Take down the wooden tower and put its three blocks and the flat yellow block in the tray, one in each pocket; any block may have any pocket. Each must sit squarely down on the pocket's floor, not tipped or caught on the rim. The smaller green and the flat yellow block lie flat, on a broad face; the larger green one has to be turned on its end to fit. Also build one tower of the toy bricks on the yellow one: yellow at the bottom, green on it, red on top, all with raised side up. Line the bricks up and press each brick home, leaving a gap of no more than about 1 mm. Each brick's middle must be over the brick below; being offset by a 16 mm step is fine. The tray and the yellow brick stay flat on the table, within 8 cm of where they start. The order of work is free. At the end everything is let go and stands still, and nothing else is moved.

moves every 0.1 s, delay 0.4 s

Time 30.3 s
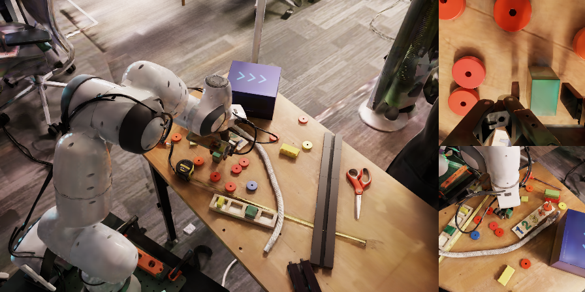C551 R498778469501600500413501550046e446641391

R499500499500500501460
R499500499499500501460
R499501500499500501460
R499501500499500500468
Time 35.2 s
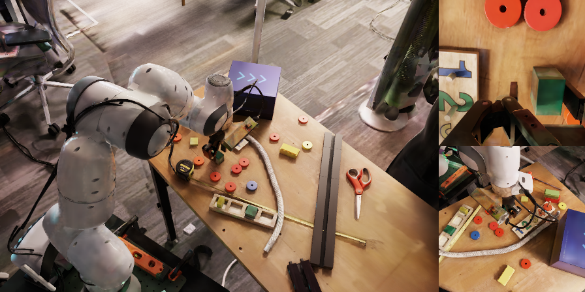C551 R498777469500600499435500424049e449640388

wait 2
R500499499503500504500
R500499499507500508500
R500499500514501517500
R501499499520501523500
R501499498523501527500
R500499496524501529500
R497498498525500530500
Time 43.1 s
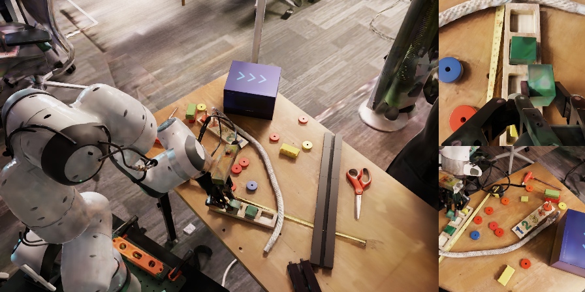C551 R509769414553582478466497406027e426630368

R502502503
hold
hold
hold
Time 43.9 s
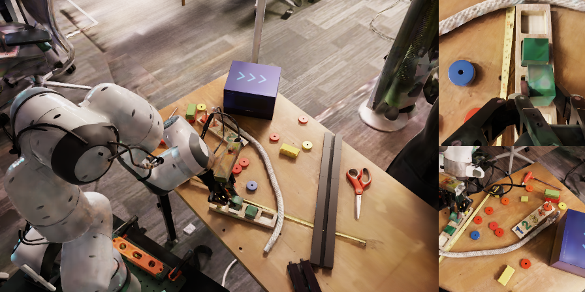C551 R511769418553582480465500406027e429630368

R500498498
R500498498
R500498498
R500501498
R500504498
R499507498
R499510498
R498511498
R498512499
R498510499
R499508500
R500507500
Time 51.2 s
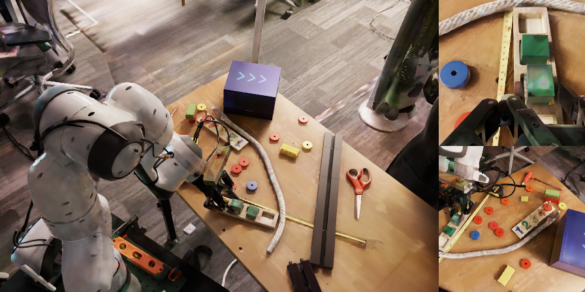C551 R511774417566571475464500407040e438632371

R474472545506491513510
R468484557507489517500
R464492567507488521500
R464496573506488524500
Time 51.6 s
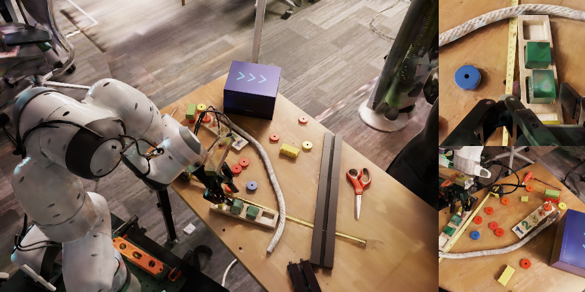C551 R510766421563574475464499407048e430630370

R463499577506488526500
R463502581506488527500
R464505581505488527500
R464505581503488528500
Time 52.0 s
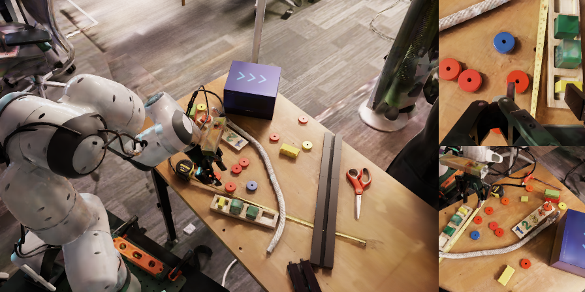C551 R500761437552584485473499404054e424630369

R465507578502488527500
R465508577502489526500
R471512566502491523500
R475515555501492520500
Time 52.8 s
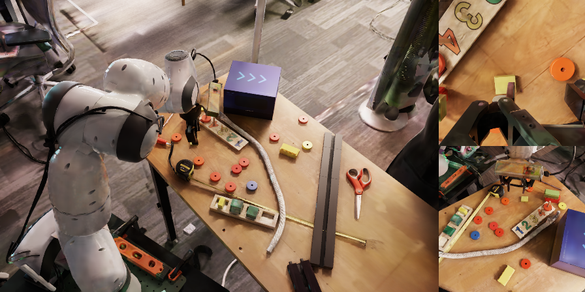C551 R478763481508600499494499400054e445637382

R498494507501498502500
R498493505501498502500
R498493504
R498493504
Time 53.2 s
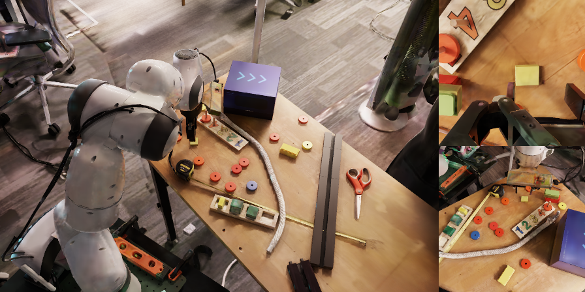C551 R476768485502600499496499400054e452641386

R498494503
R499496502
R499497500
hold
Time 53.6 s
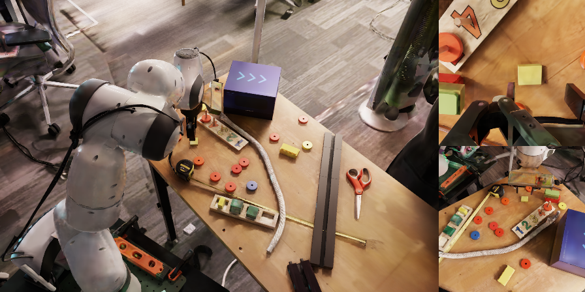C551 R476767486501600499497499400054e453641387

R501499498
R501499498
R501499498
hold
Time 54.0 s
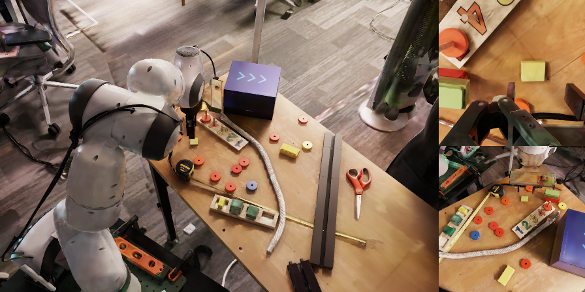C551 R475766487500600500498500400054e453641387

hold
hold
R500504499
R501507499500498499500
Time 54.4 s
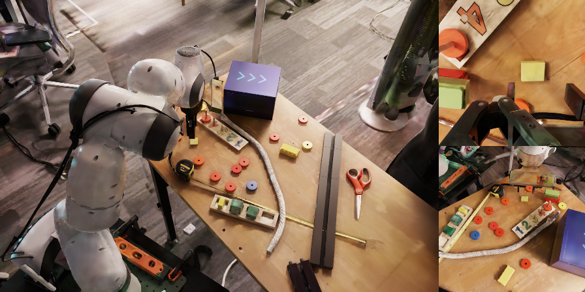C551 R475766487499600500498500400054e453641387

R501517500500497499500
R502527500500495499500
R502535501500496499500
R503541504501496499500
R502537505502498499500
R502531506
R501521506
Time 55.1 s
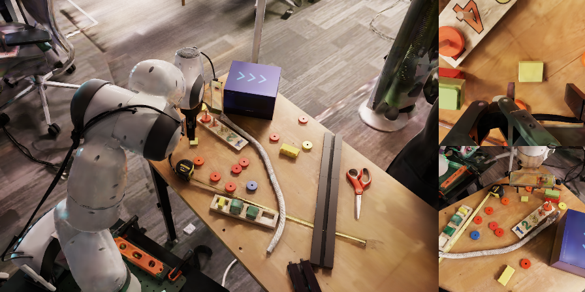C551 R475768486499600499500499400054e454642387

R502513506
R502509506
R502507506
R502507506
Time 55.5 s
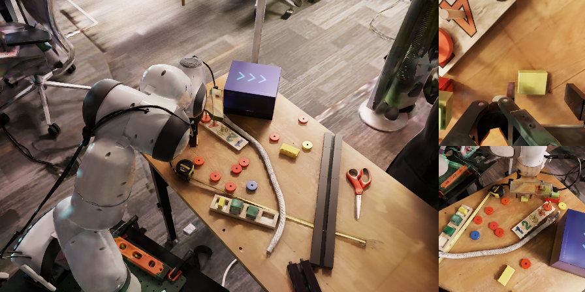C551 R476776486498600498503498400054e458645390

R502507506
R501507505
R500506503
R500504501
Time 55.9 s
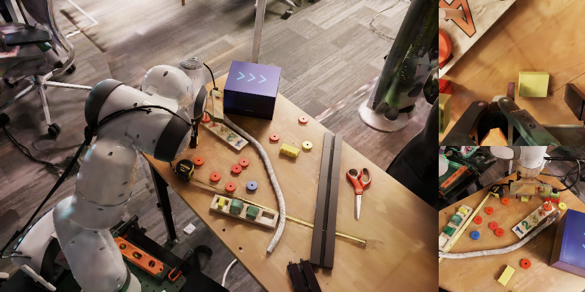C551 R476777486498600499503499400054e458646390

R500502500
R501500500
hold
hold
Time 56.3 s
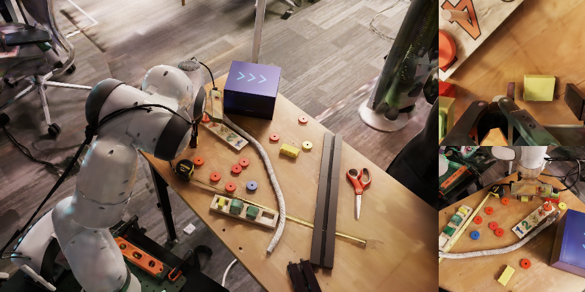C551 R476779487500600500502500400054e458646392

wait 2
R500498500
R500498500500500500460
R500498500500500500460
R500498500500500500460
R500498500500500500460
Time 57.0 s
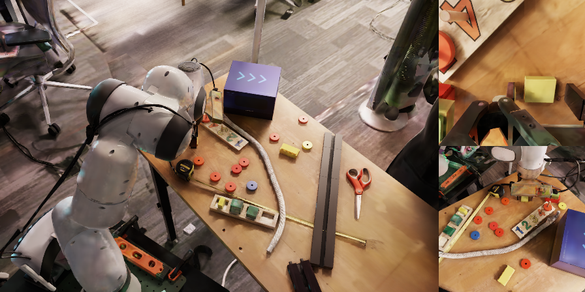C551 R476780487500600500502500400054e458647392

R500498500500500500469
R500498500500500500469
R500498500500500500469
hold
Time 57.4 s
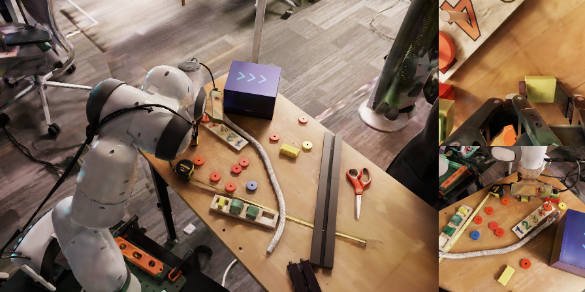C551 R476780487500600500502500400031e458647392

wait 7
R500493499
R500486499
R503467493
R507450487499501501490
R518445473499502501490
R528447460499504500490
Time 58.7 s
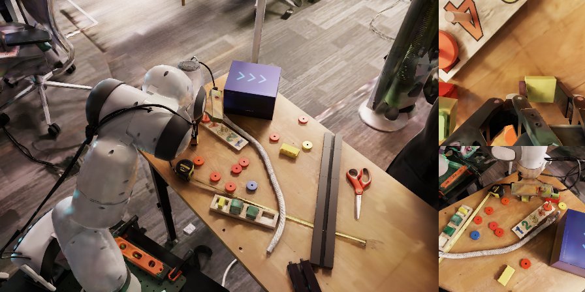C551 R476778488501600501502501400031e458646391

R538464442499506499490
R545481428499507499490
R548494420499508500490
R550500418499508500490
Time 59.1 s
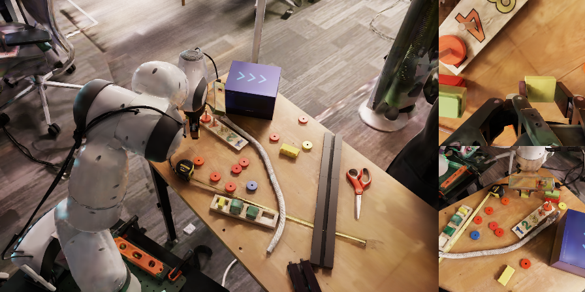C551 R479766486499600501499501400031e453641386

R551501420500509499490
R552500423501509499490
R551499426502509498490
R551499427502509498490
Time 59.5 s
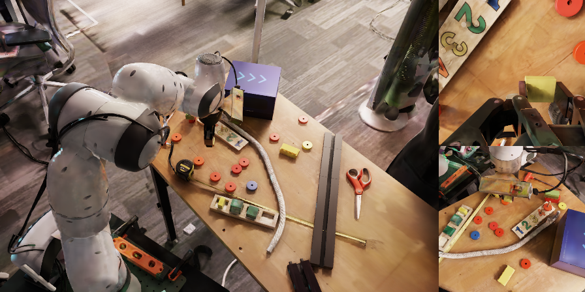C551 R493759467499600499491499400031e445635376

R551499428502509498490
R551500429502508499490
R548508433502508499490
R546517438502507499490
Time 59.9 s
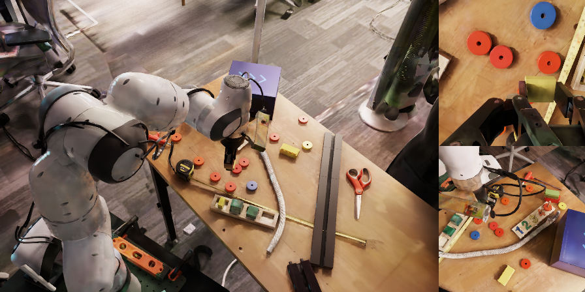C551 R510759443499600498480498402031e441632370

R537533451502506500490
R530547463502504500490
R520547479
R512543490
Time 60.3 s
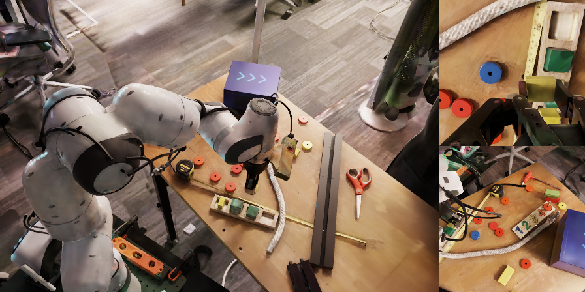C551 R525759420500600498470498405031e442632366

R508528498
R506516501
R506507501
R506504500
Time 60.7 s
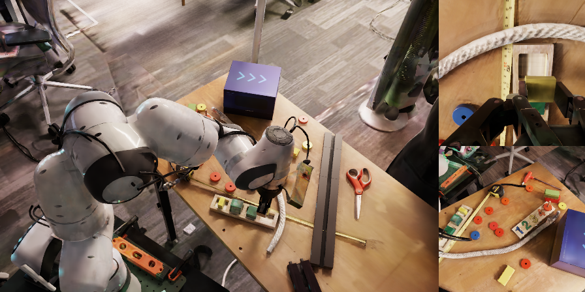C551 R533769408500600499464499407031e449633364

R506504500
R505504500
R504504500
R502503501
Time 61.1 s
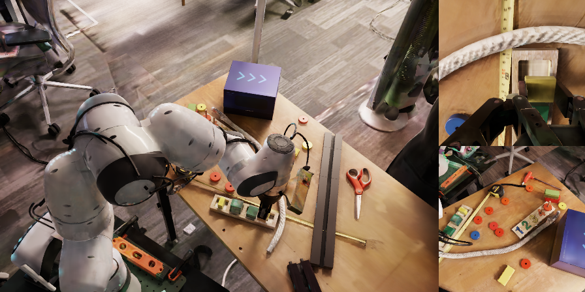C551 R533773408499600500464500407031e453635364

R502502502
R501501502
hold
hold
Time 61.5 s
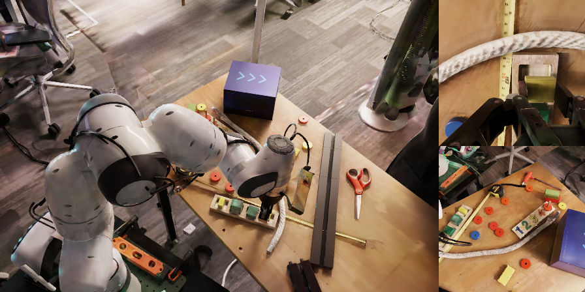C551 R534774407500600500465500406031e454635364

hold
hold
hold
R501501499500499500490
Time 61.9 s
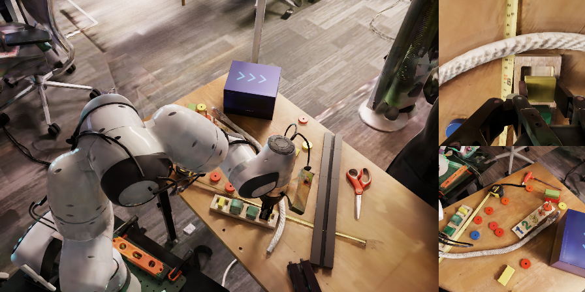C551 R535775408500600500465500406031e454636365

R503503500500498500490
R503506500
R503507500
R502507500
R501506501
R501504501
R501502501
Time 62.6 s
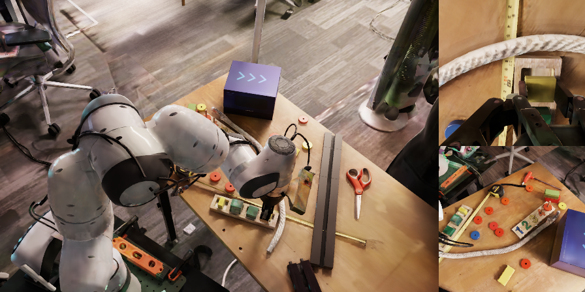C551 R535775408500600500466500406031e455636365

hold
hold
hold
hold
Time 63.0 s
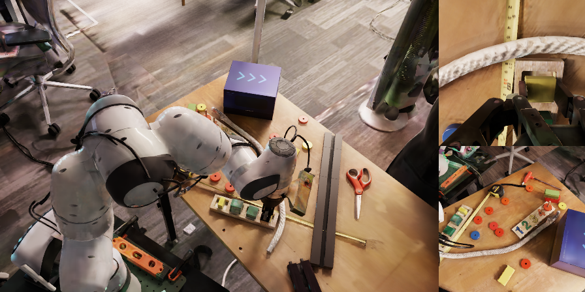C551 R535777408500600500467500406031e456636365

hold
R500501500500499500514
R500500500500500500513
R500500500500500500513
R500500500500500500506
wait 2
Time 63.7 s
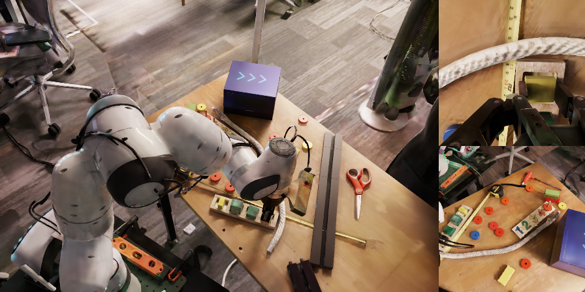C551 R536777408500600500467500406038e457637365

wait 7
R499493501
R498487503
R492468512500504500514
R485450521499508500514
R471439538499515501511
R461434552499520501500
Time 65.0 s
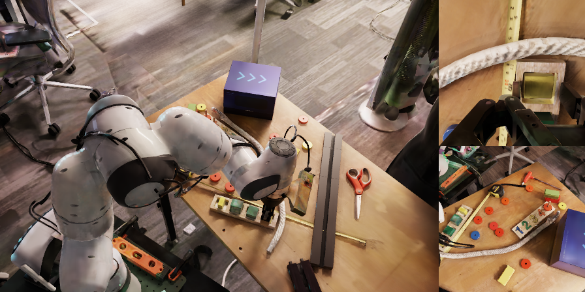C551 R536777408500600500467500406044e456636365

R451448564500525501500
R447464569500527501500
R445482570500529502500
R447492569499530503500
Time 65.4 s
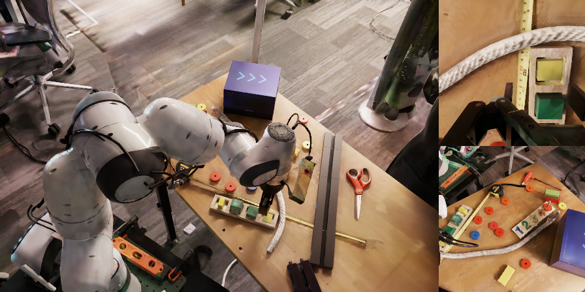C551 R533764418501600500458501409058e449634366

R449497569499530503500
R453499571499530503500
R455500572499530503500
R457501573499530503500
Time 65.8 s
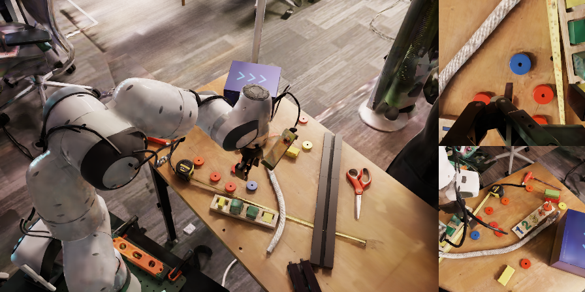C551 R518756441503600501437502423058e442632370

R457501574499530503500
R458501575498530502500
R458501575498530502500
R458501576498530502500
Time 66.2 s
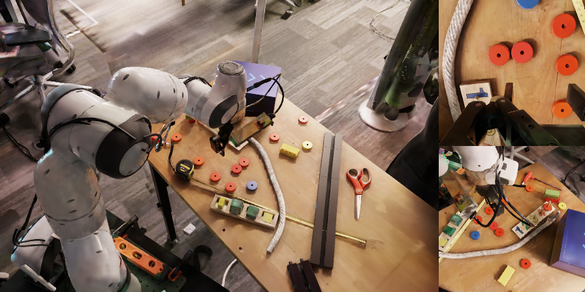C551 R506755460502600501419502441058e443634374

R458501576498530502500
R459501576498530502500
R464502571498528502500
R469503565497526502500
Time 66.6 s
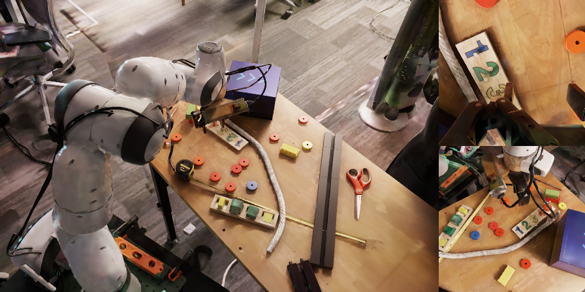C551 R492755483502600502406502466058e447638383

R478507551497521502500
R485509539497516501500
R494509523498511501500
R499506512498507500500
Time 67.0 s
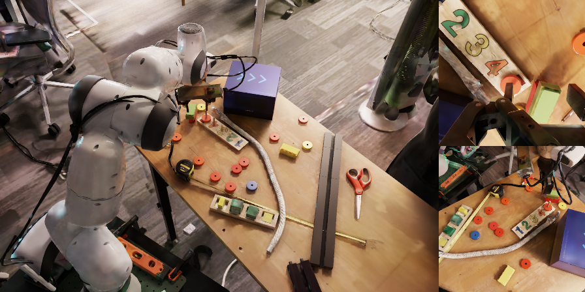C551 R478755506501600502400501492058e450645395

R502501504498505500500
R502498500498504500500
R501496498497503500500
R500495498497502500500
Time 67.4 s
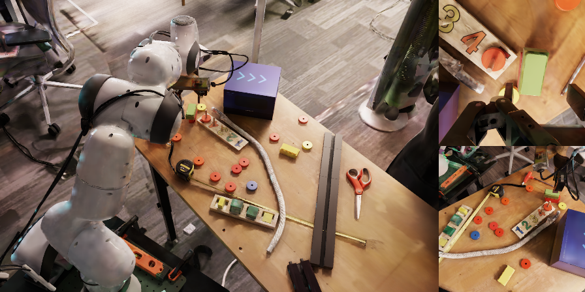C551 R472759517500600502400499506058e452652404

R499496498497502500500
R499496498498502499500
R499497498
R499498498
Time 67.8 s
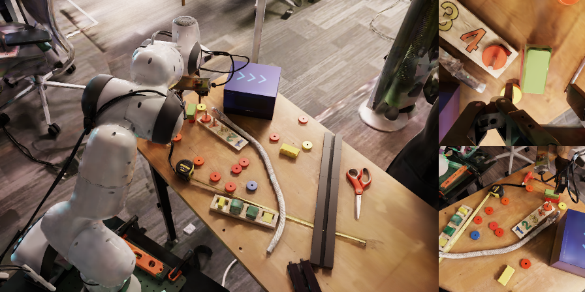C551 R473759518499600502400499508058e452653406

R500499498
hold
hold
hold
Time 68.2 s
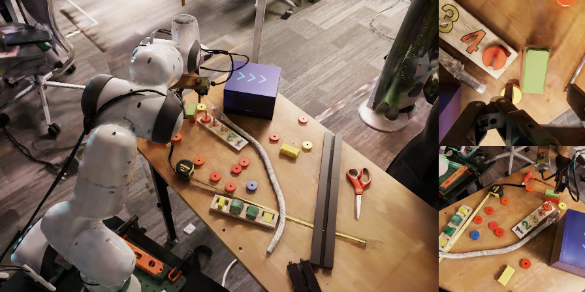C551 R473759518500600500400500509058e452653406

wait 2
R500503499500501500500
R500507498
R499517497500503500500
R498527496500504500500
R497535496500503500500
R497539499
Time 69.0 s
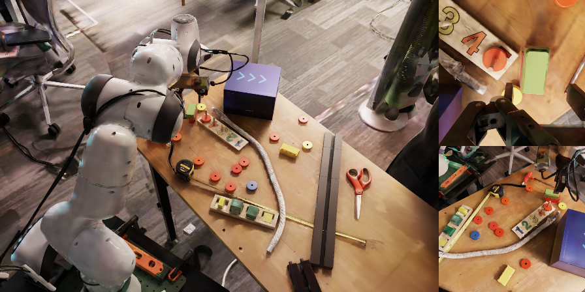C551 R473759518500600500401500510058e452654406

R498533500
R498525502
R499515502
R499508502
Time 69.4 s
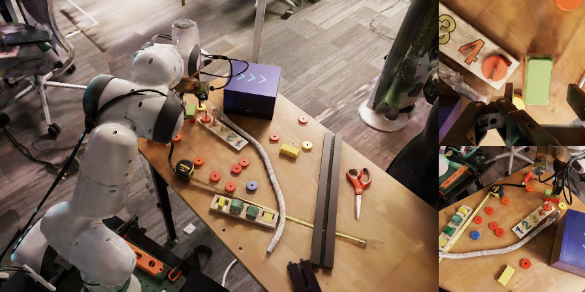C551 R473765516500600498401501513058e452655407

R499504502
R498503502
R498503502
R498503501
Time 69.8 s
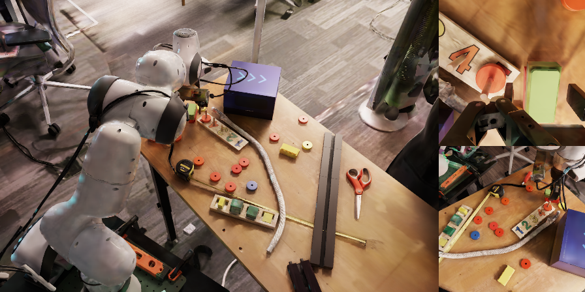C551 R473772516500600497401500514058e453657409

R499502499
hold
hold
hold
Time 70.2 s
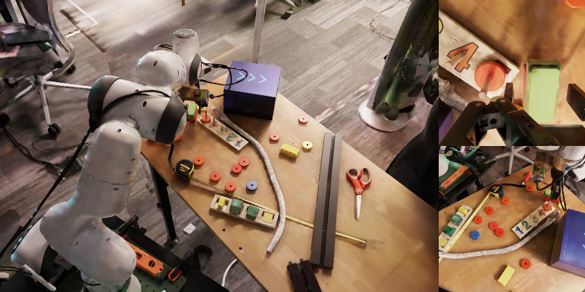C551 R473772517500600499401500514058e453658409

R500498499
R500498499
R500498499
R500498499
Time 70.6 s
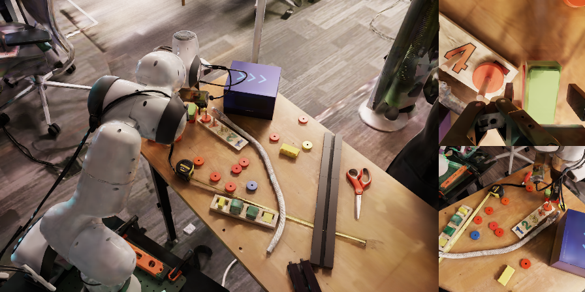C551 R473773517500600499401500514058e453658409

R500498499
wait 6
R500500500500500501460
R501500500500500501460
R500500500500500501460
R500500500500500501460
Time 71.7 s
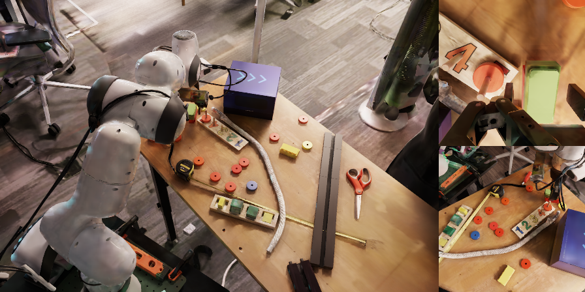C551 R473772517500600500401500514058e453657409

R500500500500500501465
R500500500500500501468
R500493500500500501468
R500487500500501501468
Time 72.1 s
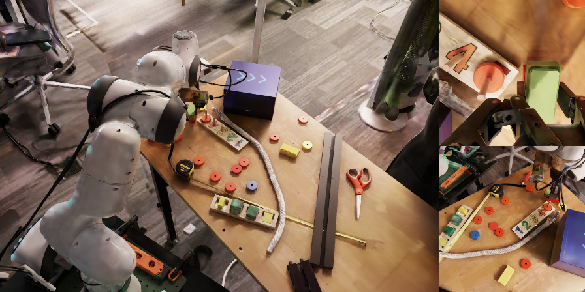C551 R473772517500600500401500514034e453657409

R507470496500506501490
R514455492500510501490
R531454484500521501490
R545459477499529501490
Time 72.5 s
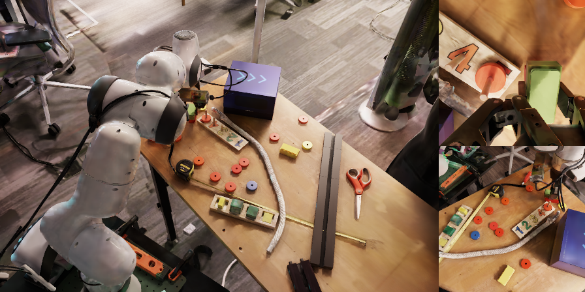C551 R473772517500600500401500514032e453657408

R560475469499539501490
R568489464499545501490
R572499462499549501490
R572503462499550502490
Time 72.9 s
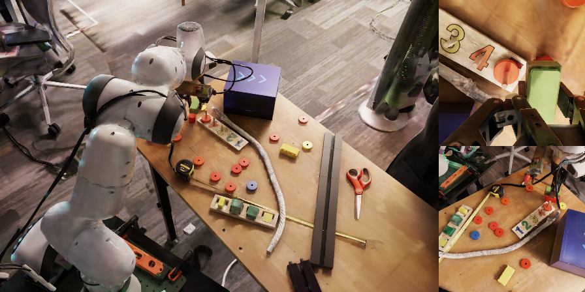C551 R479761515500600501404500527032e453653405

R571502464500551502490
R571500466500551501490
R572498469501551501490
R573498472501551501490
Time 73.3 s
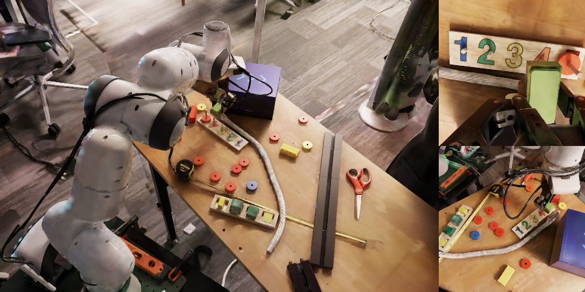C551 R505757502501600500430501571032e455650399

R574501473501551502490
R576504475500551502490
R573515479500548502490
R569525482500545502490
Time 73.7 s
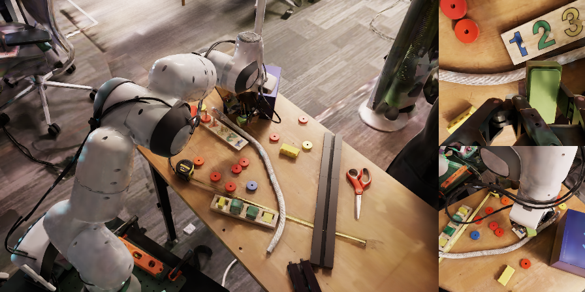C551 R526756490501600500469501595032e459651397

R555540490500537502490
R544551495500529502490
R527547504500518502490
R517539510500510501490
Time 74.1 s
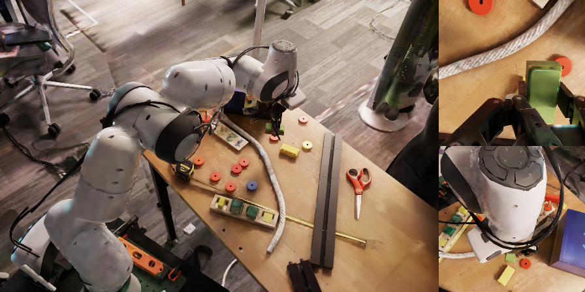C551 R548756477502600500521499598032e465654397

R510524514501505501490
R506513515501503500490
R505506513
R504504512
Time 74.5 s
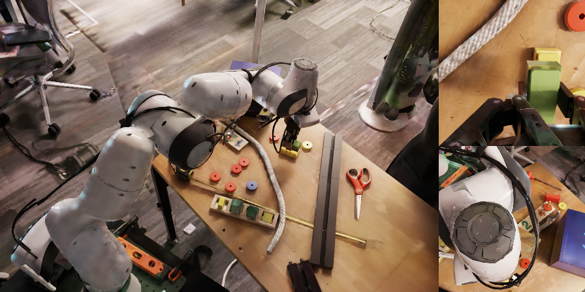C551 R561769471500600499548501588032e472663399

R503504511
R502506510
R502506509
R501505506
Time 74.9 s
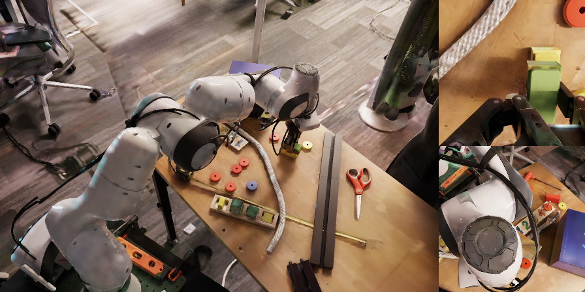C551 R562771472500600499550501586032e474666401

R501503503
hold
hold
R499498498
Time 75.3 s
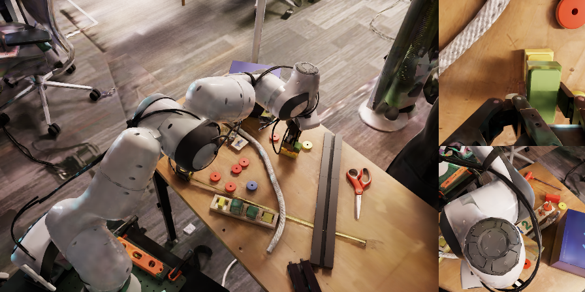C551 R562772474500600500551500586032e474667402

R498498498
R498499498
R498499498
R498499499
